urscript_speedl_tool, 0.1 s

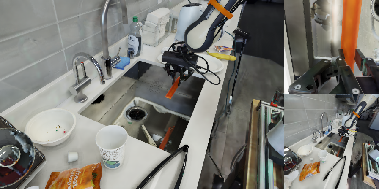R 193 496 744, 0 100 -1, -90 0 44, 26. Camera 695, 3 61 79, 100 -6 0

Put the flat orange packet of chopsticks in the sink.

speedl(in_tool([0.001, 0.004, 0.087, 0.00, 0.00, 0.00]), a=5)
rq_move(255)
